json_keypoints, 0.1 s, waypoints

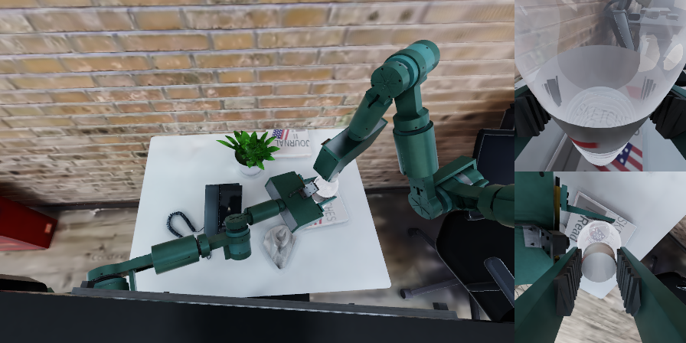R 369 -178 265, 1 1 -100, 67 -74 0, 30. L 368 -182 159, 48 -81 -34, -86 -51 0, 66. Base. Head 3 62. Camera 61 4 818, 47 2 -88, 5 -100 1
{"right": {"points": [368.2, -178.9, 384.8, 352.5, -159.6, 264.8, 386.1, -196.8, 264.9]}, "left": {"points": [311.2, -84.9, 200.2, 331.6, -203.7, 158.9, 405.4, -160.2, 159.2]}, "base": [0.0, 0.0, 0.000], "head": [0.050, 1.080]}

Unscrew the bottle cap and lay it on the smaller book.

{"right": {"points": [367.6, -179.3, 387.7, 346.7, -176.5, 267.6, 389.6, -181.8, 267.7]}, "left": {"points": [310.9, -84.8, 199.3, 336.2, -200.3, 156.6, 400.6, -161.8, 156.6]}, "base": [0.0, 0.0, -0.001], "head": [0.049, 1.077]}
